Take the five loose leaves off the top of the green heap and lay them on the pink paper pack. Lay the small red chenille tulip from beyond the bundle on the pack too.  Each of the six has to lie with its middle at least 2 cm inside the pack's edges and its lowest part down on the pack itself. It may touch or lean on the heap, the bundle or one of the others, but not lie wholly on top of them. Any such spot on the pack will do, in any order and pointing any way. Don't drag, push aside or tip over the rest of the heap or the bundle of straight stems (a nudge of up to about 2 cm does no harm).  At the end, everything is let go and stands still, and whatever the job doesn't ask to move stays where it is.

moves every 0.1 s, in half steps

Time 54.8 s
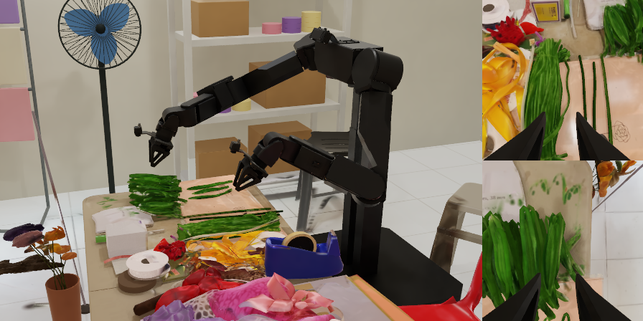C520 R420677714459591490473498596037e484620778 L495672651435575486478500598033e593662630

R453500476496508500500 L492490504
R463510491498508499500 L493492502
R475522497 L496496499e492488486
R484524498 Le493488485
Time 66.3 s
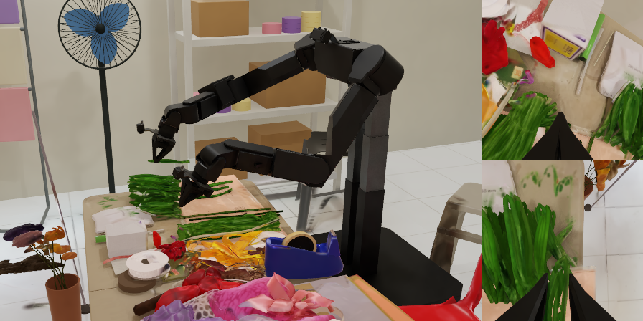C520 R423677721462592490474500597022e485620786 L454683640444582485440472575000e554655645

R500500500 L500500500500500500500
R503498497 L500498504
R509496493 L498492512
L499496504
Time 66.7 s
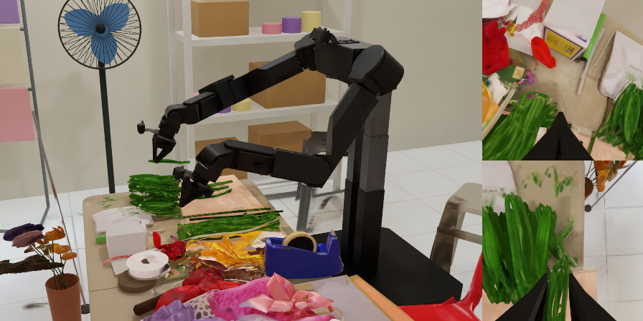C520 R424676720461592490475500597022e485620786 L454682639444582485440472575000e555655645

hold
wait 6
R517504513501498496490 L496502492499500502540
R536506524 L495506483496500505540
R553512535501496498490 L496512475493500506540
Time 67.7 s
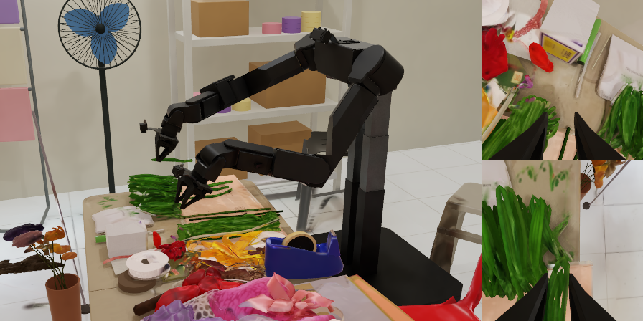C520 R427676725462592491475499597022e486621790 L452681639441579484442472576035e555655645

R567518533500492496490 L502518467494498504526
R565516522500490496490 L507524462496496500513
R561518520500490496490 L504526459496496500505
R564524523500490496490 L498526459492498504500
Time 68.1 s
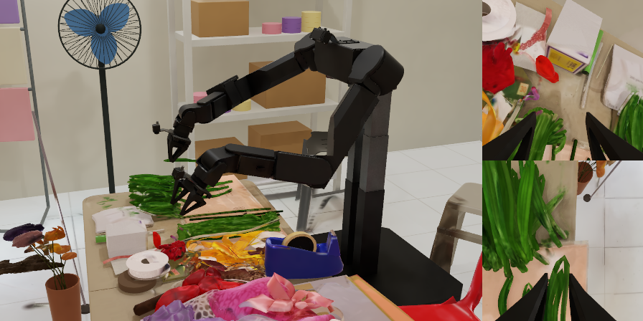C520 R437680731465593489472500596022e489624801 L451682633437575480443473578054e556655644

R564532528501492496490 L501526458492498504500
R558542528502494494490 L497530461496498500500
R554546520501492492490e528534529 L493534461498496499500
R553548519501494492490e529534526 L490532464498496499500
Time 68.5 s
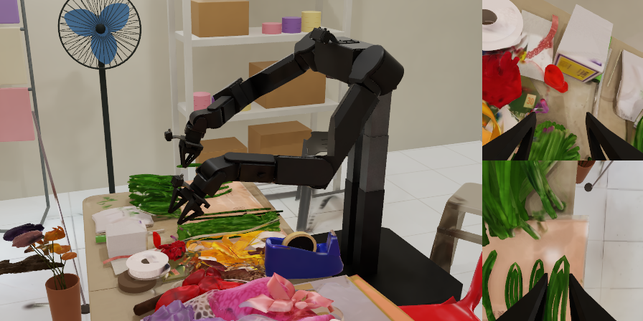C520 R448689737469595490468499595022e494629808 L450688628435573477443475579054e556655643

R544558520500498489490 L485530471
R531556515501500492490 L472520477
R519546511501502492490 L473512481
R514542507501502492490 L475512493
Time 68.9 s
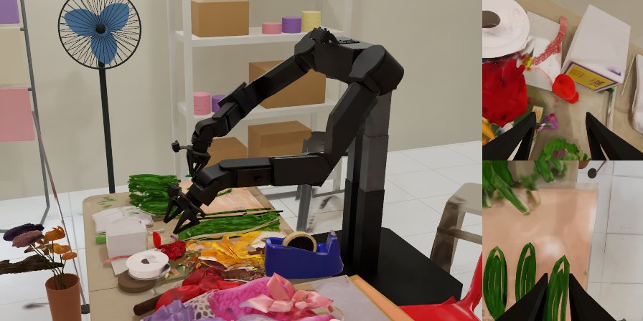C520 R454698741473596492466499594022e498634810 L447692623435572475443476578054e554652642

R508538503500502494490 L477516500
R506530500500502494515 L484512498
R507522492498502495515 L490502498
R506510485497500497511 L491494501
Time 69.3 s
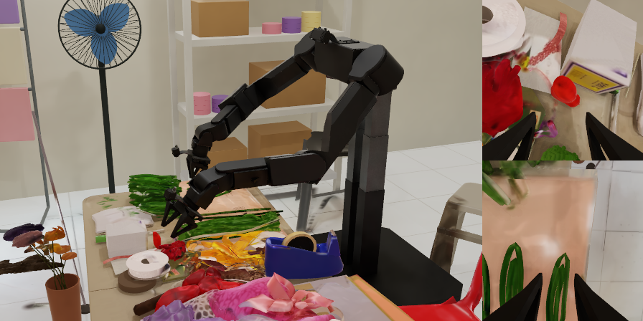C520 R454703743474596493467498594035e499635810 L445695623436573475442476578054e551651643

R506504485 L491494501
R501480485496496499500 L491494501
R497458484493490502500 L491494501
R488438470491486507500 L493492502
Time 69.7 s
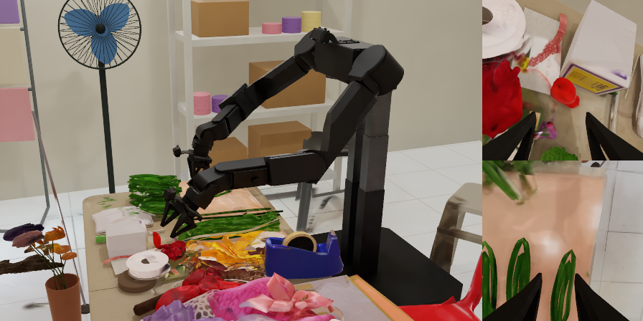C520 R455701742475596491463499593035e498634811 L445694623436573475442476578054e551651643

R474422465490484509500 L495494502
R470416455490482511500
R479442469493488508500e492486499
R481460459493488508505e491496484
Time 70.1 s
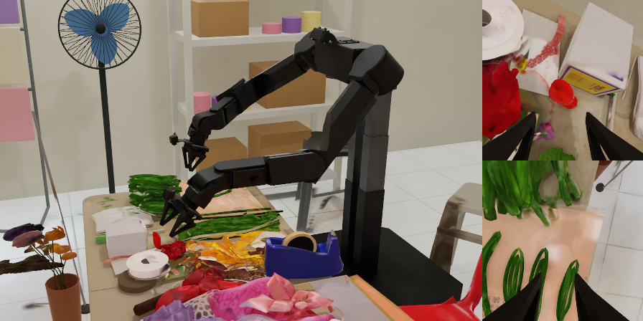C520 R451689736471594484454501589036e496630810 L444694623436573476442475578054e551650643

R473466439491486507505
R473466424493484508500
R472468437493490508500
R473476439493490508500
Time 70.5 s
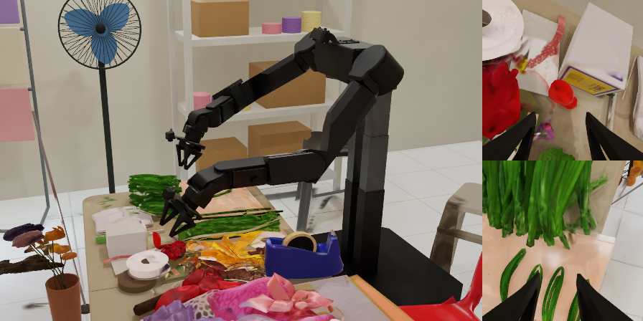C520 R447684725469592476445503584039e493629805 L444694623436573476442475578054e550650643

R474486437495488507500
R467480422495488507500
R477480434495490507500
R477486440496490505500
